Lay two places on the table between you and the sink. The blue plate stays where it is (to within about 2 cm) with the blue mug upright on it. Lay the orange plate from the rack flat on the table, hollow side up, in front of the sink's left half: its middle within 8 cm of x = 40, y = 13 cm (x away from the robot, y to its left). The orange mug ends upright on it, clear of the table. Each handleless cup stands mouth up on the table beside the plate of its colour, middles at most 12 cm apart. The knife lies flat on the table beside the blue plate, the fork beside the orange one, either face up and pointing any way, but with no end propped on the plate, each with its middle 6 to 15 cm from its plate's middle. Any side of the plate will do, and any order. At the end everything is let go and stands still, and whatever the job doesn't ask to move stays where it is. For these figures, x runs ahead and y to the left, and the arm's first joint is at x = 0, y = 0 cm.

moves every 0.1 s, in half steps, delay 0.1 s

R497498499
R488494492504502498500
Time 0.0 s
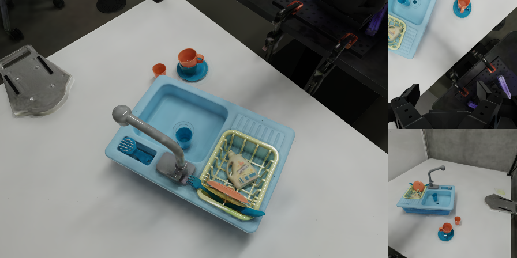C563 R554563365503600502502498600085

R474490485506506495500
R458488475512510492500
R444486463514512492500
R432490449518514492500
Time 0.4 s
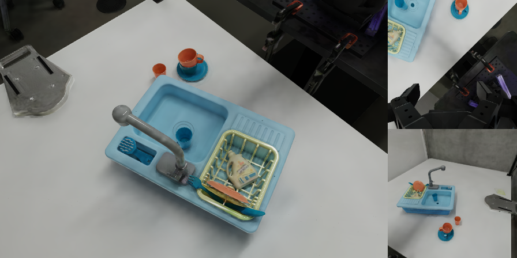C563 R548560362506600506506493600085

R421496436523514492500
R415508422526516495500
R410520406529516496500
R408538392531518497500
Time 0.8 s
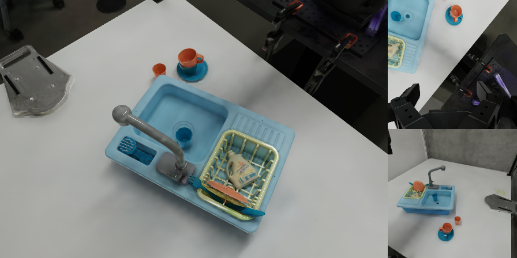C563 R533560350511597520515479597085

R411558378535516500500
R418578366535516504500
R432596357536514508500
R446614353535512511500
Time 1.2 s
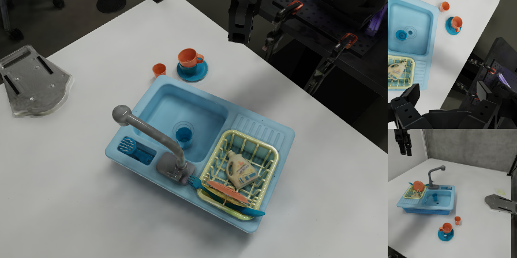C563 R516570327512591538526460588085

R461630353534510513500
R476642357531508517500
R493648367530506519500
R507648379529504520500
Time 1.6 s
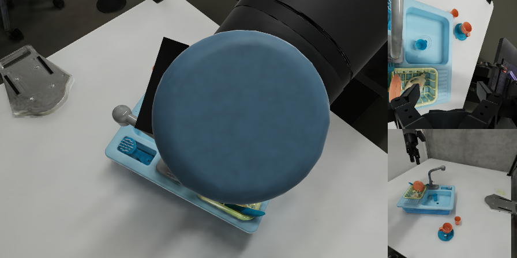C563 R509593300507583556536446576085

R520644393526502519500
R526636410521502517500
R529622428518500516500
R528602444515500513500
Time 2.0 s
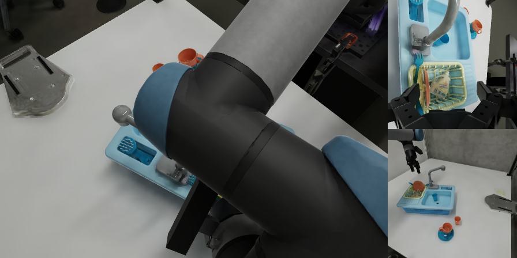C563 R512618280498574567545440566085

R526578460511498510500
R518550477507498506500
R510524493
R504510500
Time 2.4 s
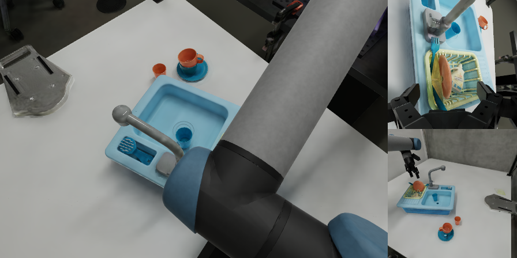C563 R516630273493570572548439563085

R503506503
R503504501
R503504501
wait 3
R501506506500500500460
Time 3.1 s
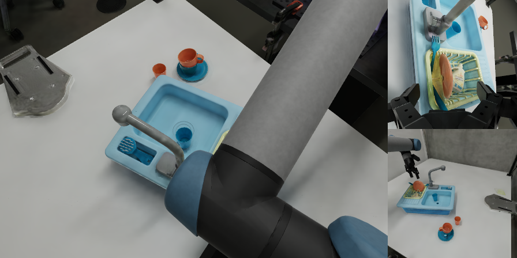C563 R516631273493569572548439563085

R501510513500500500460
R500512515498500501460
R499508513498498501461
R497504512498498501474
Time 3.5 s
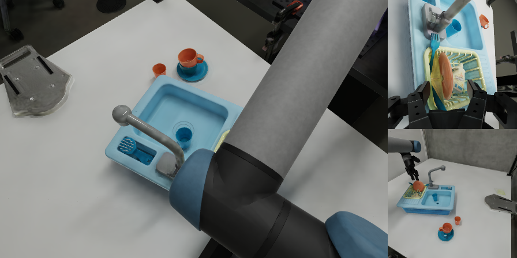C563 R517634275493569572548439563050

R497500512498500501487
R496498511
R495498509
R495498509498500501500
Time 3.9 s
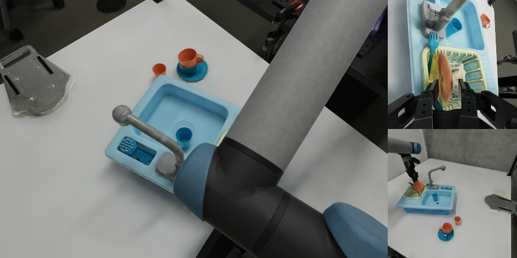C563 R517636277493569572547439564031

R497498508
R496496506
R494496505
R494494507499498503500
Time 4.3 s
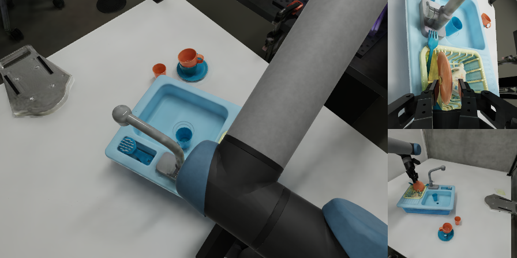C563 R517637278492569572547439564031

R494494507
R495494504
R497494503
R495496504
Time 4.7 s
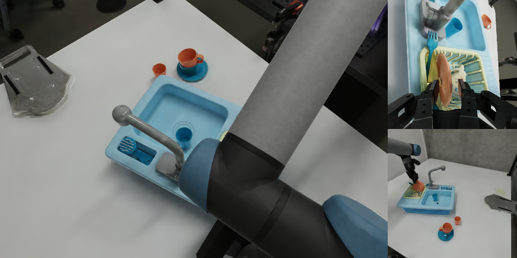C563 R517637279491569572547440564031

R495496504
R495496504
R496496506
R496494506
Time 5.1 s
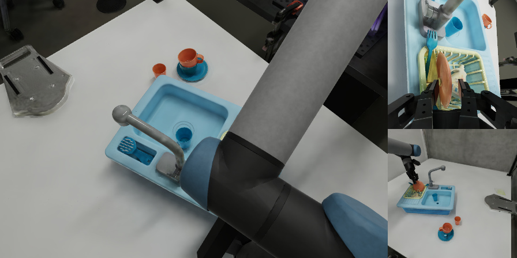C563 R517638280491569572547440564031

R494494505
R495494504496500502500
R495494502
R495492502
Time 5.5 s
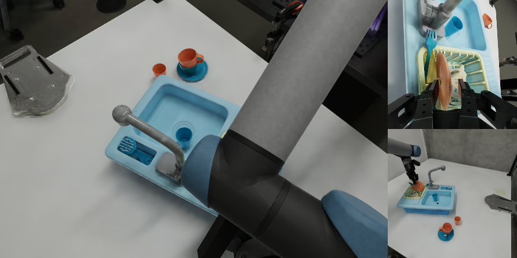C563 R517639281491570571547440565031

R494492501
R494492501
R496494500
R498496501
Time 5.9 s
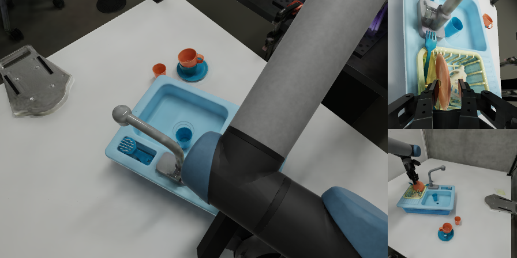C563 R517638281491570571547441565031

hold
hold
hold
hold
R500500500500500500469
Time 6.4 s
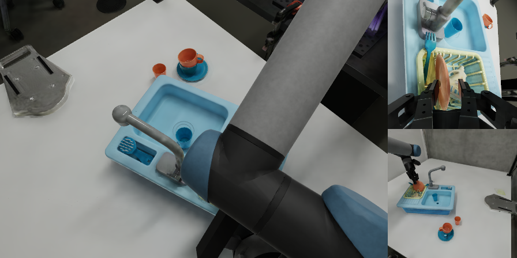C563 R517638281490570570547441565031

R500500500500500500469
R500500500500500500470
R500498500500500500484
R500498500500500500495
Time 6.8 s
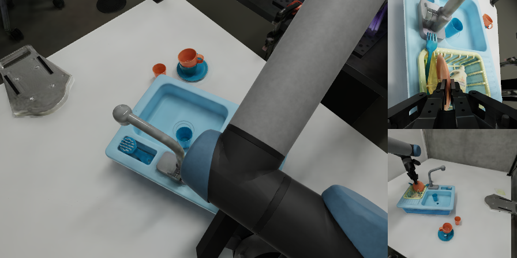C563 R517638281490570570547441565006

R500498500500500500495
R500500500500500500495
R500498500
R498488496
R496480491
R491460484
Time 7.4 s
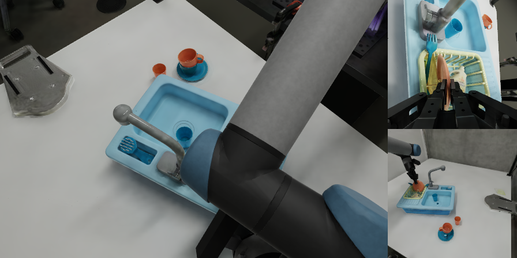C563 R516636281490570570547441565006

R488446479
R489432474
R489428470
R521430508500506504495
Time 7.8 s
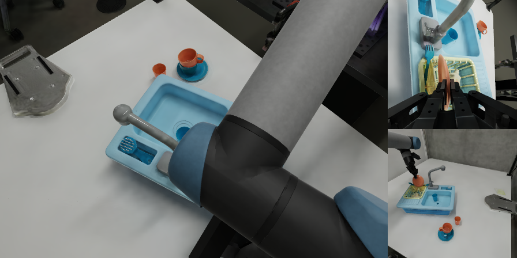C563 R514625277490570570548441565005

R556434547499510512495
R552460547498508510495
R524484515498502505495
R502504495
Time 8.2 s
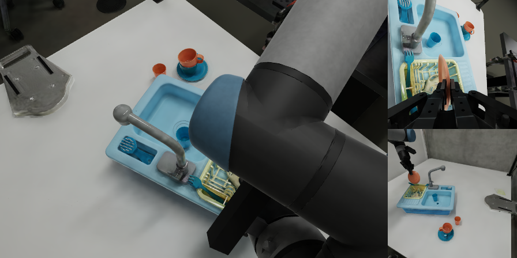C563 R520614283490571570553444564005

R504506498
R504504498
R504506498
R502504499
R502504499
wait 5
R503502501501504502495
R506504504501506506495
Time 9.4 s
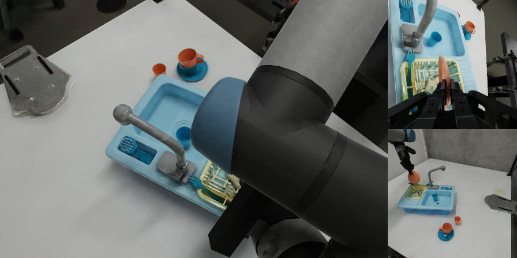C563 R521615282490571570553444564005

R511504506500510511495
R515504509498512516495
R517500510497516519495
R520500511496518521495
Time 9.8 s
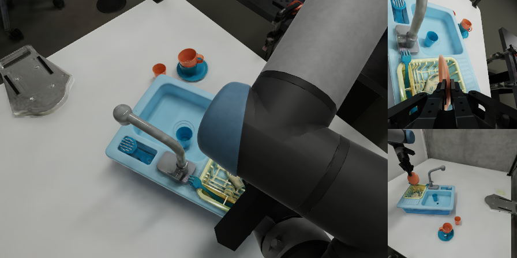C563 R523617284489570571561448560005

R521498513497520523495
R524500515497522528495
R528500518499524531495
R531502521498526534495
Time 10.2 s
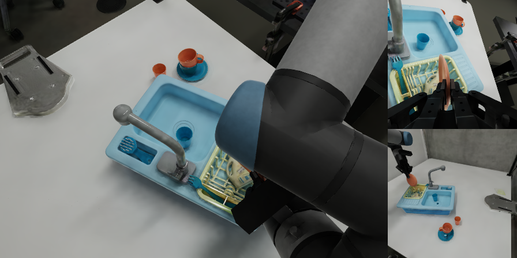C563 R527618286488569572576460551005

R532502523496528535495
R534502527495528537495
R536502528496530539495
R538502531495530542495
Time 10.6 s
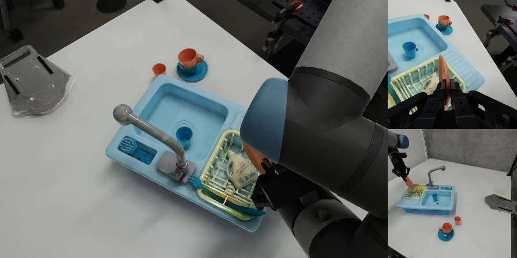C563 R533620291486567573591479537005

R539502533493532543495
R540502535493532543495
R540504537493532543495
R541504539494532544495
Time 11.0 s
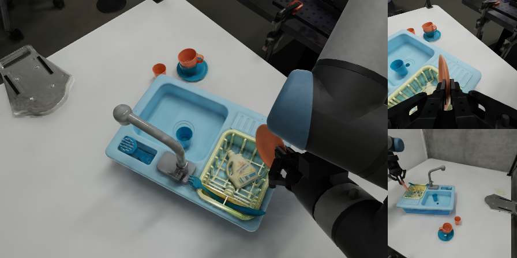C563 R541623297483565574598506518005

R542504540492532545495
R543504542490532546495
R542504545490532546495
R540504546490532546495
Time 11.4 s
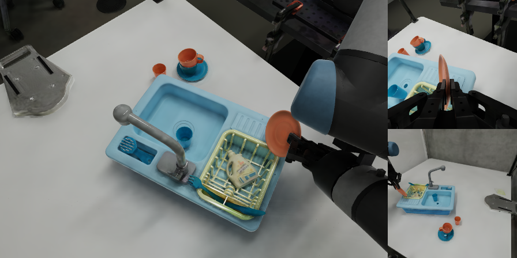C563 R549625305480563575594534497005

R539502544492530545495
R540502546491528543495
R538502546491528543495
R536504547488528542495
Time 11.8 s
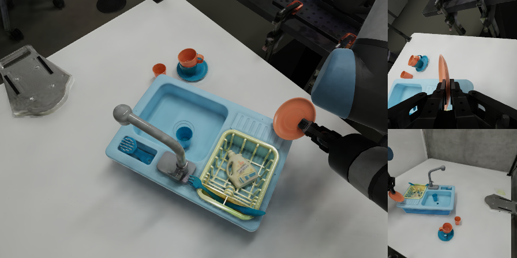C563 R557627314477561576578558478005

R533502544490526542495
R532502543488524538495
R531500541490522537495
R529502540489520535495
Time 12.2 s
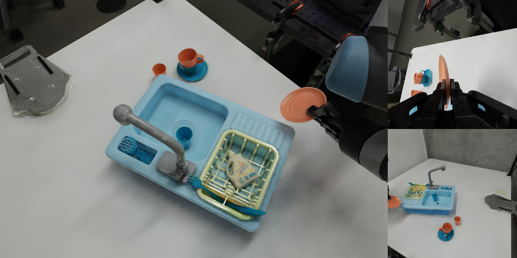C563 R563629322474559576556574462005

R526500539490518533495
R523500536491518528495
R520498530492516526495
R518498525493514523495
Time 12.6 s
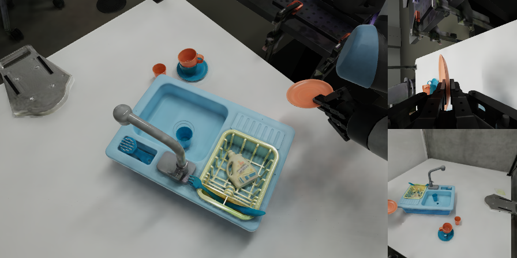C563 R568630329471558577536581453005

R516498521493510518495
R513498518494508516495
R508498514496506511495
R503496507497504508495
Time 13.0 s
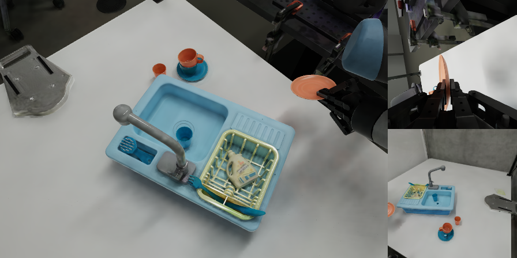C563 R571630334470557577523582448005

R501496502
R500494500
R499496498
R499496498
